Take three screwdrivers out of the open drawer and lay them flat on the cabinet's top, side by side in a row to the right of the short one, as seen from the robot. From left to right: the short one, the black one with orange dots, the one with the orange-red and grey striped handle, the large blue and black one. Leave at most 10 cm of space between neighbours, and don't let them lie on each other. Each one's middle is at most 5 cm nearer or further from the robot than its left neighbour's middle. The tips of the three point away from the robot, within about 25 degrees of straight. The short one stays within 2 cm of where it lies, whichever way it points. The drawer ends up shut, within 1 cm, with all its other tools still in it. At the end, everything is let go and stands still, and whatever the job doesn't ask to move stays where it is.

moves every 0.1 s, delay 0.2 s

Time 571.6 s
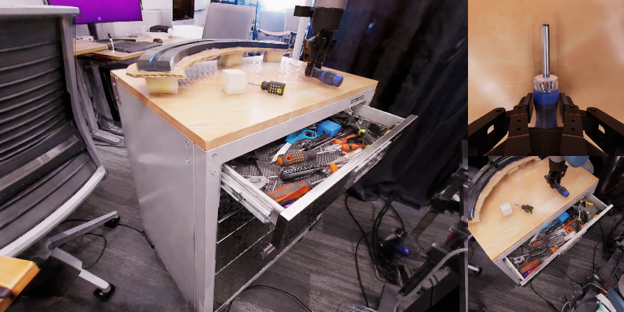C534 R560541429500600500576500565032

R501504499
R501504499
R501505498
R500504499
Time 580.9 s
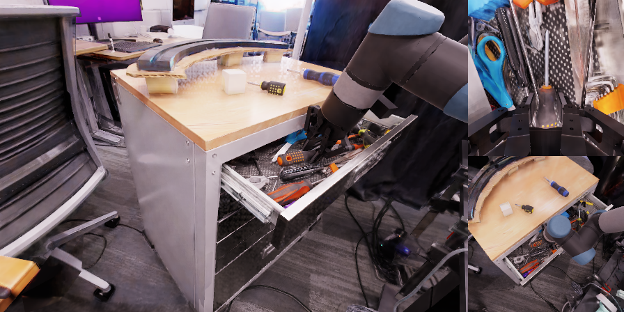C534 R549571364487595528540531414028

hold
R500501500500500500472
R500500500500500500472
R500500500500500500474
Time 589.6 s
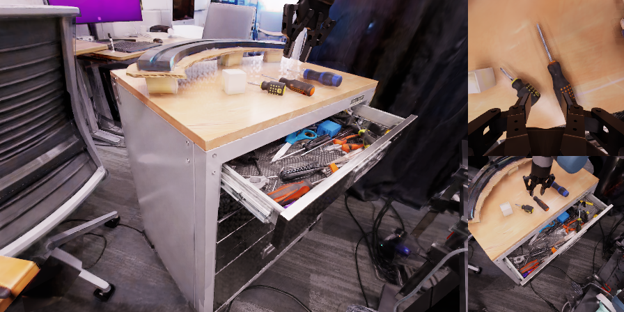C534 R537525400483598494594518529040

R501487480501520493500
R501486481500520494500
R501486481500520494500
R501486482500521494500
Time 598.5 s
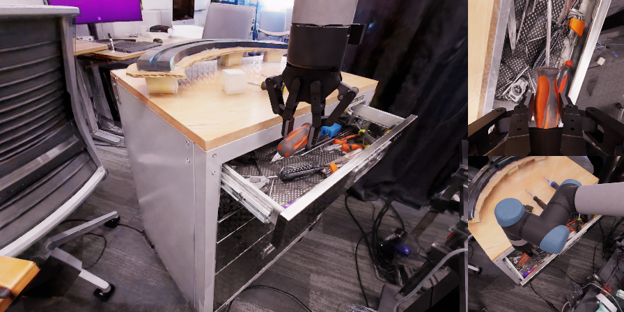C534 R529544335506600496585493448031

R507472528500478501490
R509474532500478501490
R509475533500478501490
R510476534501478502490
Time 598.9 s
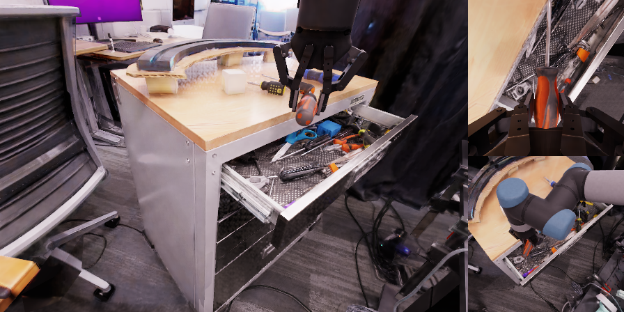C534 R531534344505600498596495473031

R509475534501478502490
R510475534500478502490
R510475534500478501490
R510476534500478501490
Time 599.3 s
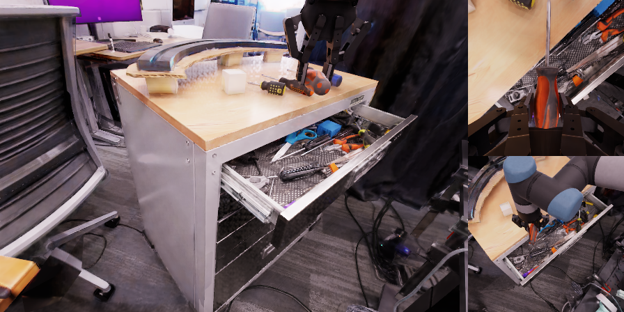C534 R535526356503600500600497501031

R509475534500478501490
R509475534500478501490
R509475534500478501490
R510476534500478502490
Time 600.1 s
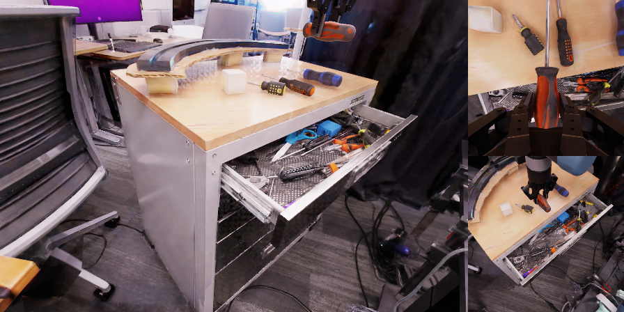C534 R542509380500600500585500553031

hold
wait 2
R500510511500499500490
R504535536500496500490
R512565565500493500490
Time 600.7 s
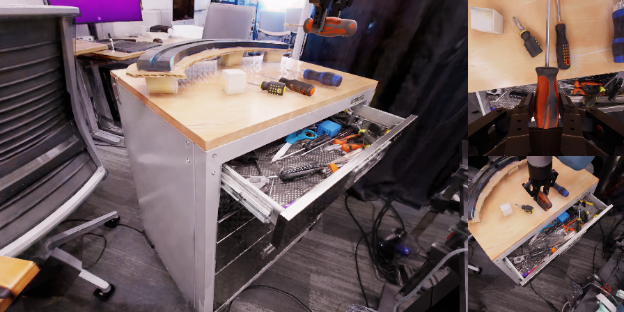C534 R543508381500600500583500555031

R523586581499491500490
R529585575499492500490
R525563551499494500490
R513531522
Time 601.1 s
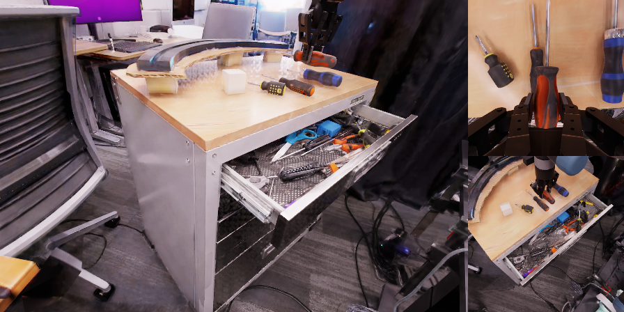C534 R548530403500600500578500562031

R504510505
R501503499
R501502499
R501502499
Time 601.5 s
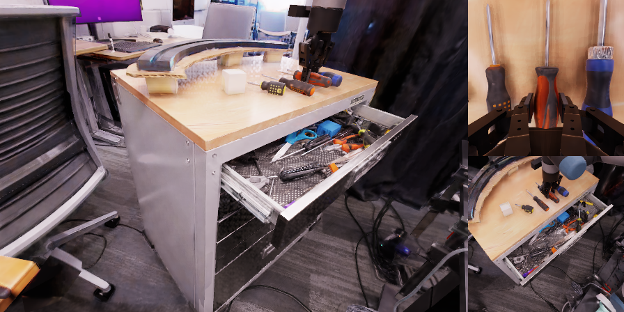C534 R553541413500600500576500565031

R500502499
hold
R500502499
R500503500
R500503500
R500503500
R500503500
R500504500
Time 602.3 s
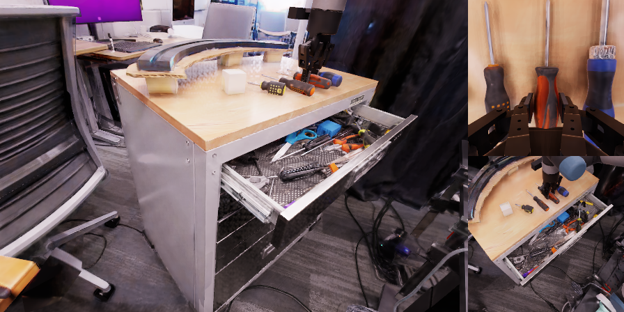C534 R553542412500600500576500565031

R500504500
R500504500
R500500500
hold
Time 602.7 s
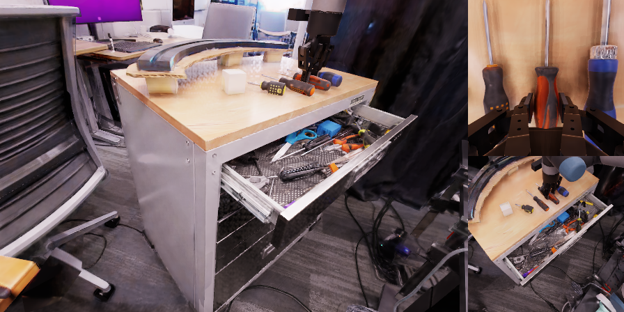C534 R553543413500600500576500565031

hold
hold
hold
R500500500500500500514
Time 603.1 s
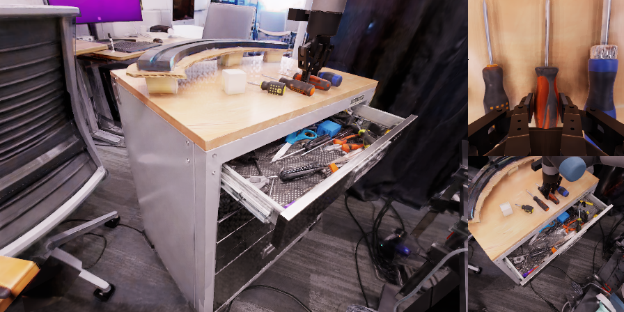C534 R553543412500600500576500565031

R500500500500500500511
R500499500500500500511
R500499500500500500505
R500488501
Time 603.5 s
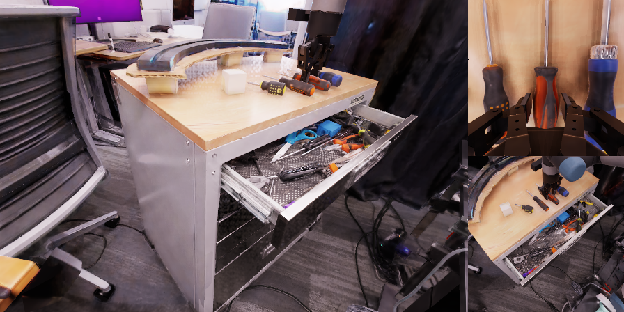C534 R553543412500600500576500565040

R500476501
R506462493504500504500
R513457485508500507500
R522457474513499511500
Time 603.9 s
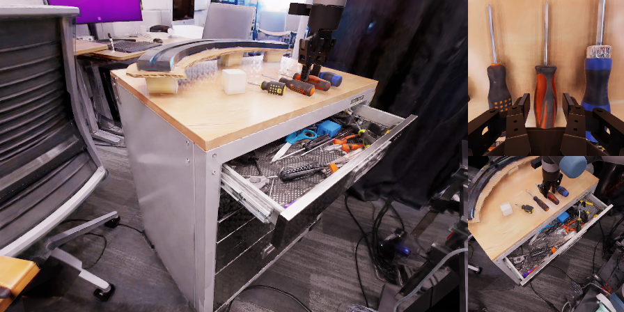C534 R553538412500600499576501565042

R527461470514499511500
R519477478510499508500
R509489491504500503500
hold
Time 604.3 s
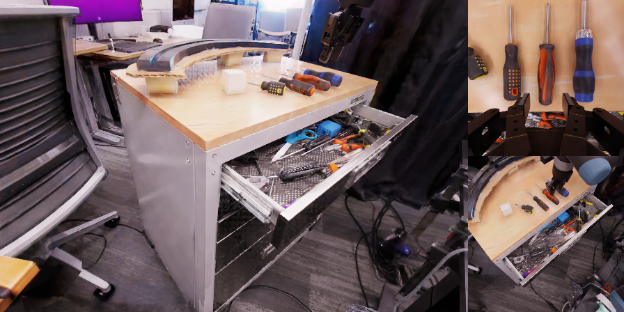C534 R560524404488598513575500566042

hold
hold
hold
R502501497
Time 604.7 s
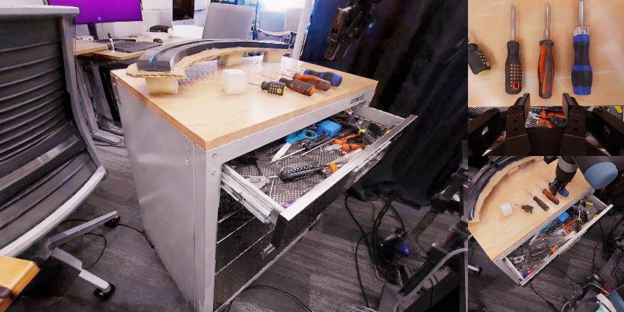C534 R561523402487598515575500566042

R508509487
R516519472
R525530458
R531537447
R536544439
R538547433
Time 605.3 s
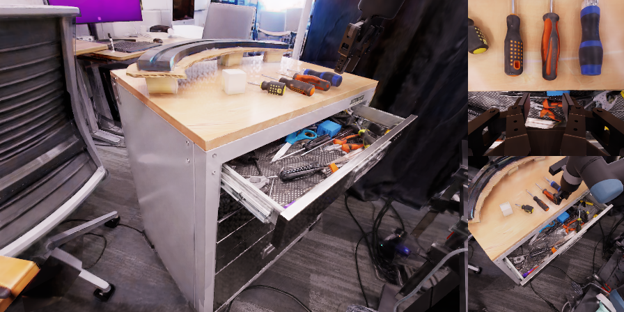C534 R567531392487598515575500566042

R537549433
R535546436
R530542444
R524533455
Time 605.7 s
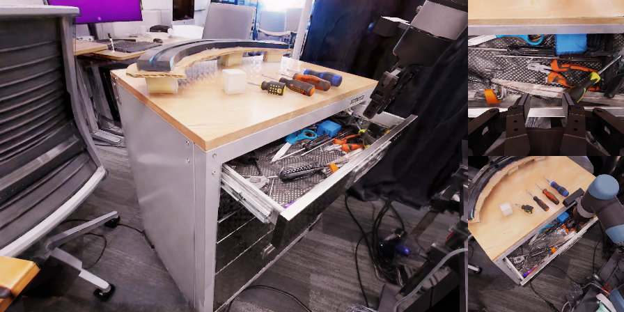C534 R580548368487598515575500566042

R515521472
R507509487
R501502497
hold
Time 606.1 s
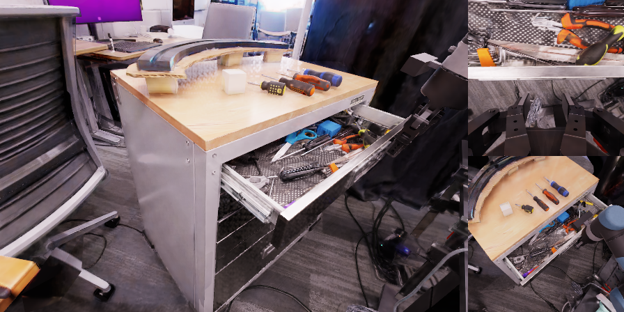C534 R588559353487598515575500566042

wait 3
R498505501
R497511503
R495515505
R495515505
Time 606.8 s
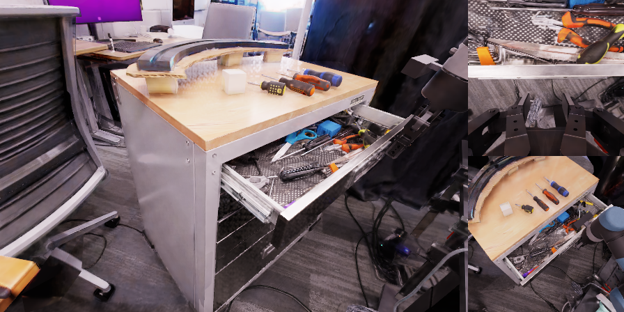C534 R588560354487598516575500566042

R496511504
R498508503
R498504502501499501500
R497503503
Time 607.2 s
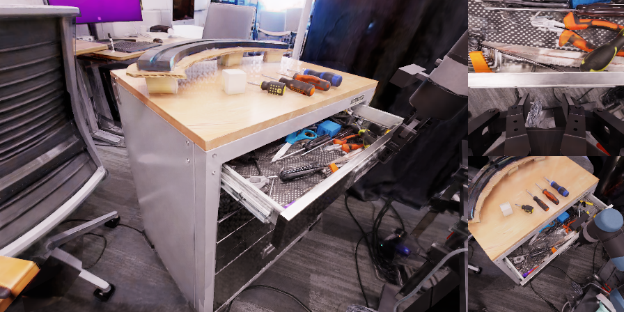C534 R586564355486598515575500566042

R496502503
R496502504500500500500
R495501506502500501500
R493500509502500502500
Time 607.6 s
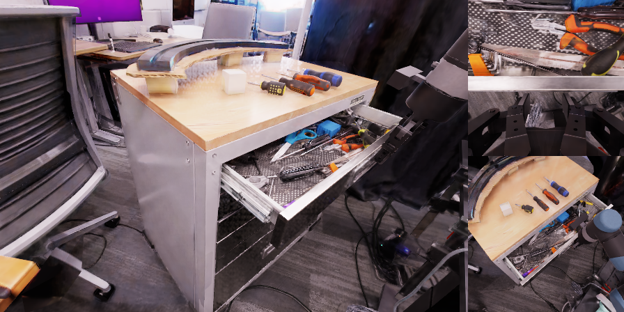C534 R585565356485598516575500566042

R490500511503500503500
R489500513503500503500
R488500514504500503500
R488500514503500503500
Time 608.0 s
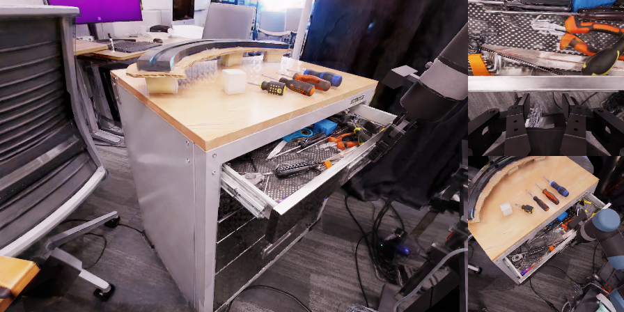C534 R583565359483597519575500566042

R487499514503500503500
R487499514503500503500
R487499514504500503500
R488499515504500503500
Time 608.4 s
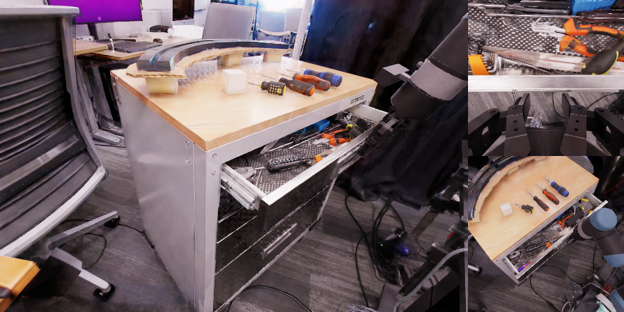C534 R579566364480595522575500566042

R488499515504500503500
R487499515503500503500
R487499514503500503500
R487499514503500503500
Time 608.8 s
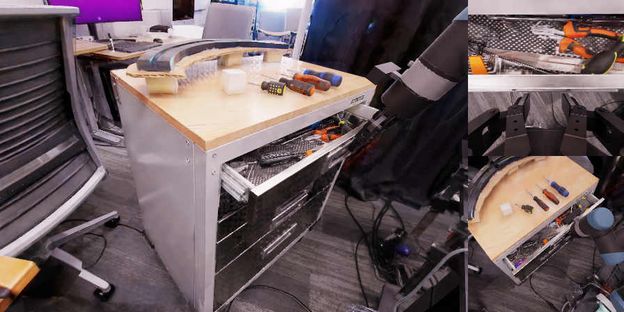C534 R575566368477594526575500566042

R487499514504500503500
R487499515504500504500
R487499514504500504500
R488500514503500503500
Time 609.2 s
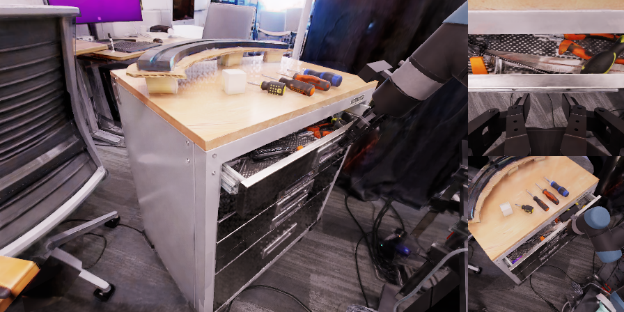C534 R571566373474592530575500566042

R488500514503500503500
R488500515503500503500
R488499514504500503500
R487499515504500503500
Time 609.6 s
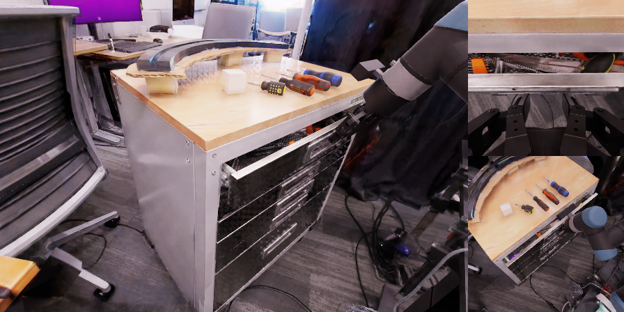C534 R567566377470589534575500566042

R487499514504500503500
R487500515503500503500
R491499511502500502500
R494499508502500502500
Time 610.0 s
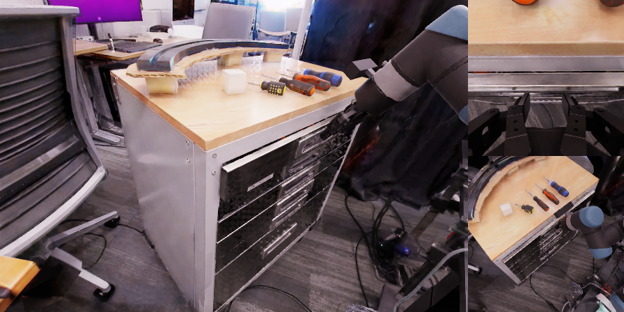C534 R563566382467587537575500566042

R496499505
R496500505
R500494501
R504489497
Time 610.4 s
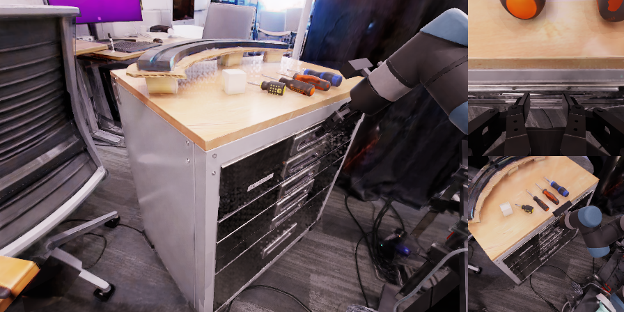C534 R561566384465585539575500566042

R510476489
R515468483
R519459479
R520457478
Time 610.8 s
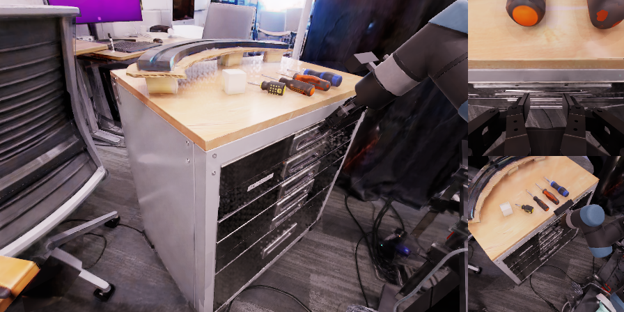C534 R563561382465585539575500566042

R513472485
R506488493
hold
hold
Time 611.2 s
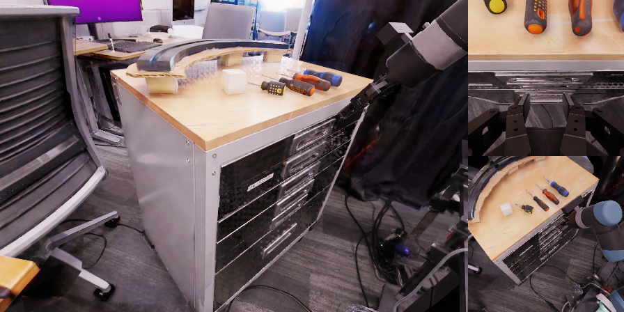C534 R568548376465585539575500566042

hold
hold
hold
hold
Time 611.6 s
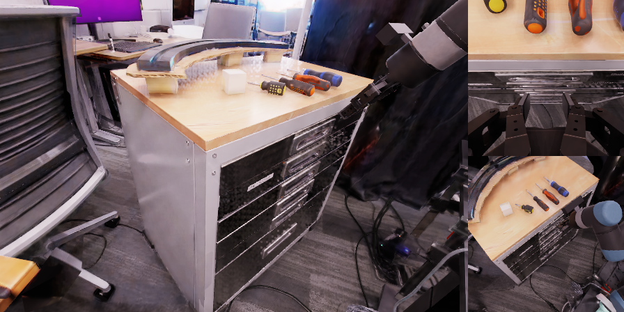C534 R568548375465585539575500566042

hold
hold
hold
hold
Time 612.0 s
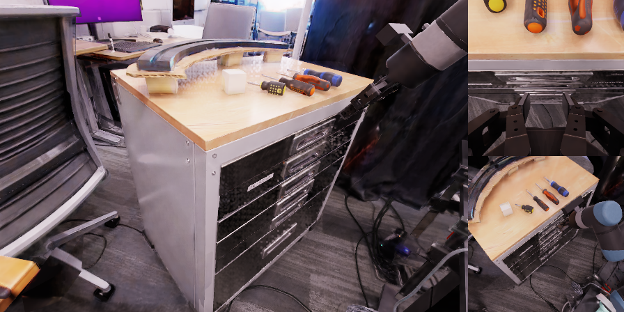C534 R568549375465585539575500566042

hold
hold
hold
hold
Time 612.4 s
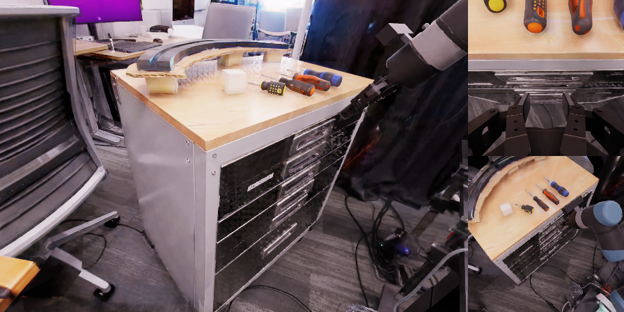C534 R568549375465585539575500566042

done
